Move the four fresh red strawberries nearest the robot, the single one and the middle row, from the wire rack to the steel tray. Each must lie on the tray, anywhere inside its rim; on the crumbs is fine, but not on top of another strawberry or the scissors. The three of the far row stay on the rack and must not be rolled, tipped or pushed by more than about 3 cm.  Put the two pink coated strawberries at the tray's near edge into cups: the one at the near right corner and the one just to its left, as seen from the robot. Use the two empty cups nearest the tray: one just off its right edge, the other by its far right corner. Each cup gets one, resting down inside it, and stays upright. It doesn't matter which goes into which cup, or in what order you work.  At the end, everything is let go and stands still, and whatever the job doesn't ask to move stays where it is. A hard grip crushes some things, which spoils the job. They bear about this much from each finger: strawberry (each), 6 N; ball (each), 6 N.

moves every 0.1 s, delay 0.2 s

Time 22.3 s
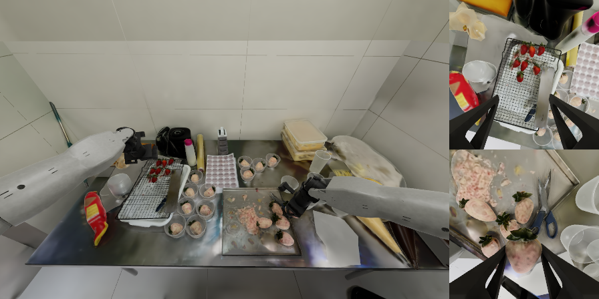C540 R580670342488599512574501567057e656572266 L404629386490591541597500524090e370576263 E500540

R527496526e500505497
R527496526e500509496
R527501522
R529506516
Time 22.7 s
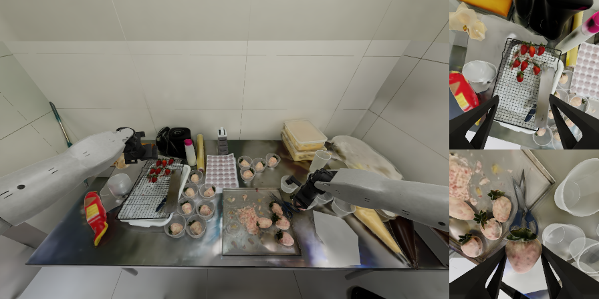C540 R590669350488599512574501567057e656571266 L404629386490591541597500524090e370576263 E500540

R518502512
R512496515e498506499
R509493517e497508500
R513499514
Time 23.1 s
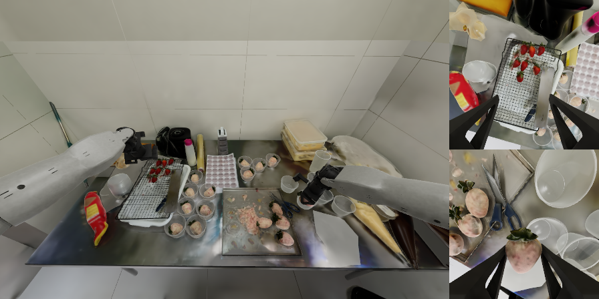C540 R602671357489599511575501566057e656572266 L404629386490591541597500524090e370576263 E500540

R511506504
R507502504
R506498507
R505498508e498504500
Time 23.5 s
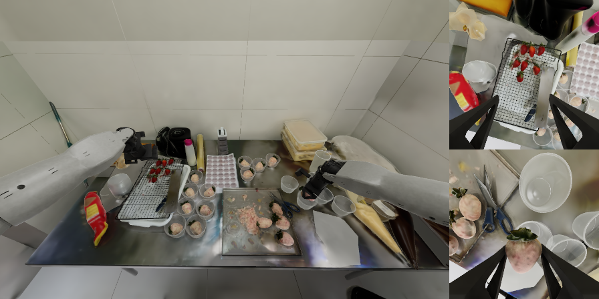C540 R606670362489599511575501566057e655574266 L404629386490591541597500524090e370576263 E500540

R504496509e498505500
R504498506
R505503501
R505502503
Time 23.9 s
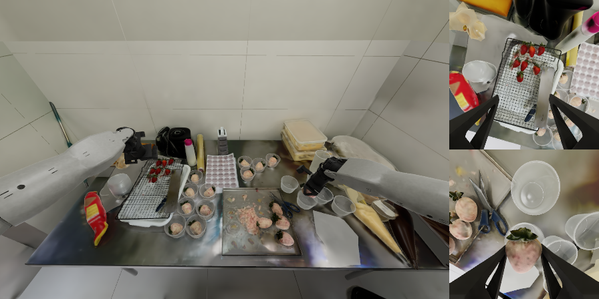C540 R608668366489598513575500566057e655575267 L404629386490591541597500524090e370576263 E500540

R503499505
R499499503
R497498501
R498497501
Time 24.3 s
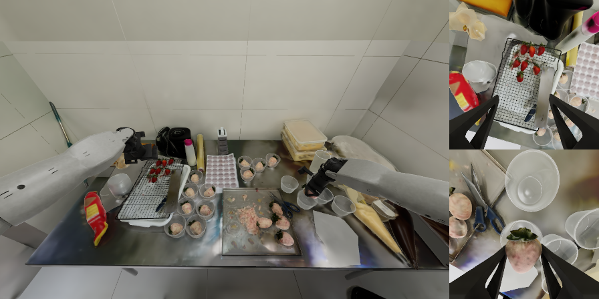C540 R611670366489599512575501566057e654576267 L404629386490591541597500524090e370576263 E500540

R498497501
R498498501
R499498501
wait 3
R498511496
R497522493
R497520492
R499522492
R501520497
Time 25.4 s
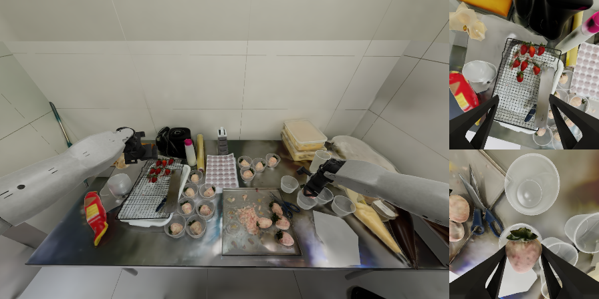C540 R610673366489599513574499567057e654577267 L404629386490591541597500524090e370576263 E500540

R501518500e495513500
R499514499e495512499
R499513498
R500514495
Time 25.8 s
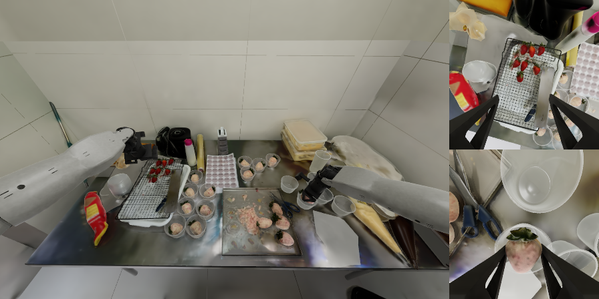C540 R610680365489599513575500567057e652581267 L404629386490591541597500524090e370576263 E500540

R501511498
R501509498
R501508499
R501508499
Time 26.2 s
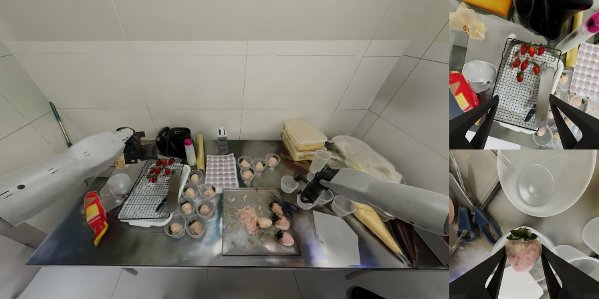C540 R609684365488599512575501567057e651583268 L404629386490591541597500524090e370576263 E500540

R501507499
R501505499
R501502499
hold
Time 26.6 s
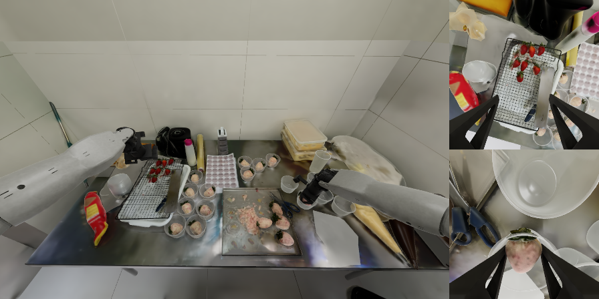C540 R609686365488599512575501567057e650584268 L404629386490591541597500524090e370576263 E500540

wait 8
R500499500500500500504
hold
hold
hold
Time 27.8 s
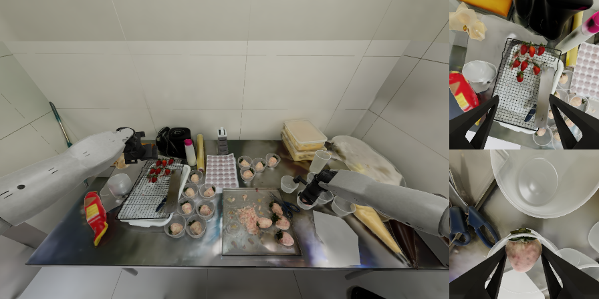C540 R609687365488599512575501567059e650585268 L404629386490591541597500524090e370576263 E500540

hold
hold
R500485500
R500470500
R499453499
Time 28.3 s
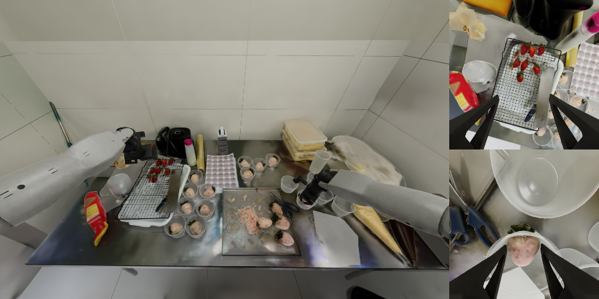C540 R609687365488599512575501567060e651584268 L404629386490591541597500524090e370576263 E500540

R501442500
R495450492
R489464482501498500500
R483483472500497501500
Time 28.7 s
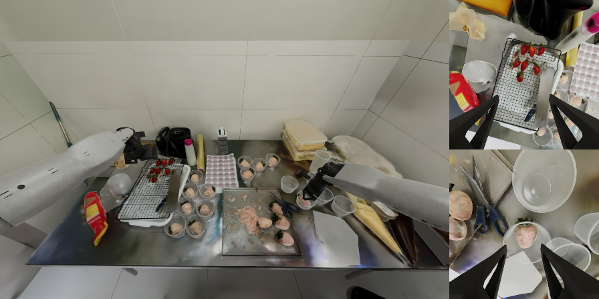C540 R608671364489599512574500567060e655578265 L404629386490591541597500524090e370576263 E500540

R482494468499497500500
R482496471499497500500
R480495471499497500500
R480494473500498500500
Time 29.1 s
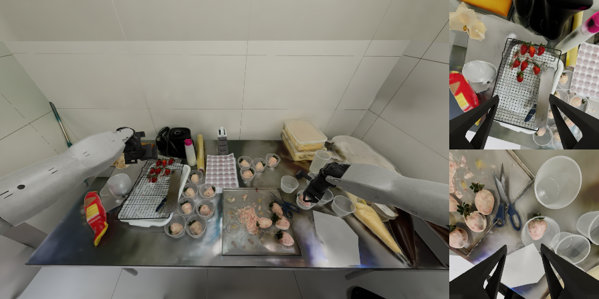C540 R602666354488599512572500570060e659572261 L404629386490591541597500524090e370576263 E500540

R480493474501497501500
R480495472500497501500
R482498470
R481500467499498500500
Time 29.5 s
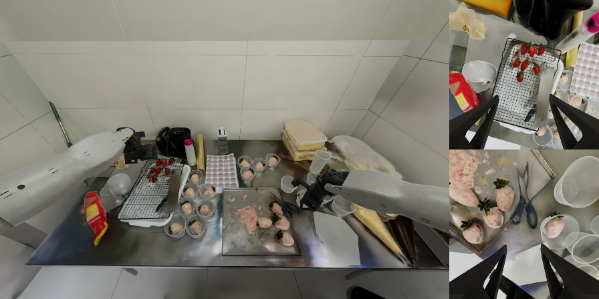C540 R593664345488598513569499572060e661569259 L404629386490591541597500524090e370576263 E500540

R480498468499497500500
R480496471499497501500
R480496472500497501500
R481499469500497500500
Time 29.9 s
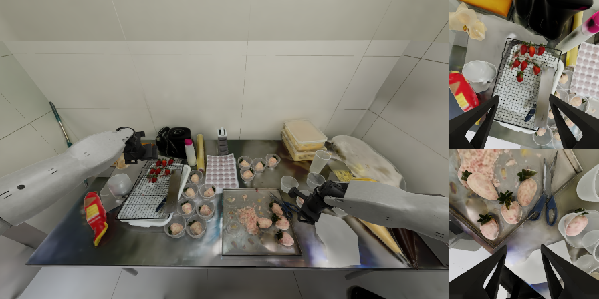C540 R586666332487599511567500574060e663568256 L404629386490591541597500524090e370576263 E500540

R481501466498497500500
R488500478
R490501483499498500500
R489501487
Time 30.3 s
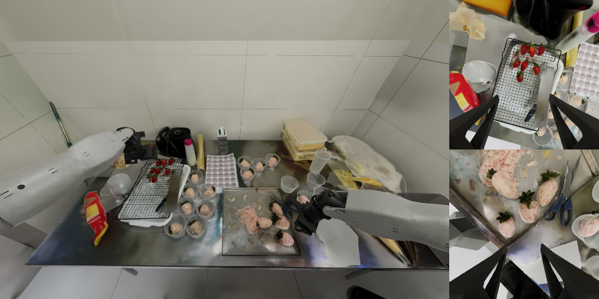C540 R579665323487598512564499577060e663568254 L404629386490591541597500524090e370576263 E500540

R486502484500498501500
R489503484498498501500
R494505491
R495507495
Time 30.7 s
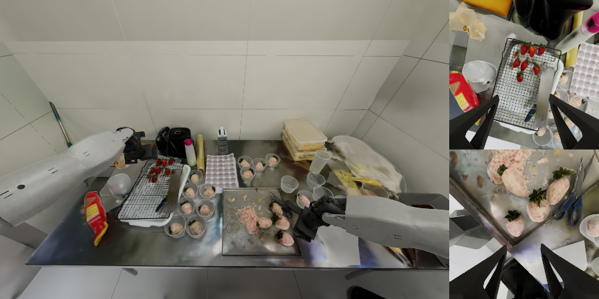C540 R576667317487599511563499578060e663569254 L404629386490591541597500524090e370576263 E500540

R495508495e498513496
R495507495e499514495
R497509493
R498510492
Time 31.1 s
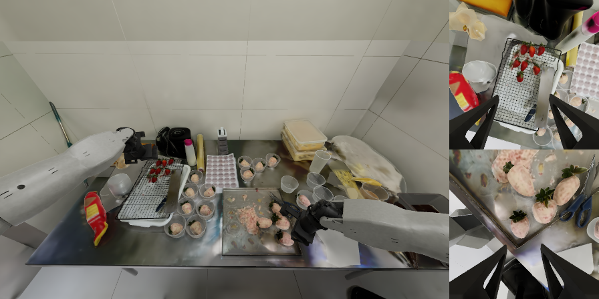C540 R573669316486598511562500578060e663571254 L404629386490591541597500524090e370576263 E500540

R498508495
R498504497e499507498
R499502498e500506497
R500502496
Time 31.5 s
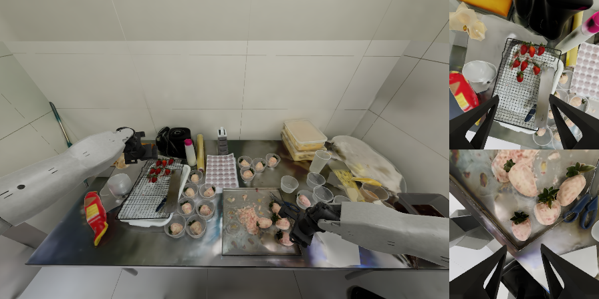C540 R573672314486598511562500578060e662574253 L404629386490591541597500524090e370576263 E500540

hold
hold
hold
hold
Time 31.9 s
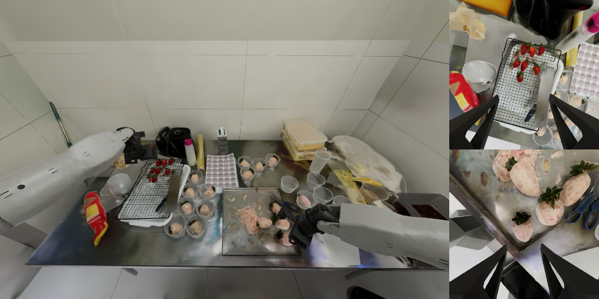C540 R572673314486598511562500578060e662576253 L404629386490591541597500524090e370576263 E500540

R497510501500496500500
R495520503500492500500
R495525504500492500500
R493520505500494501500e492520501
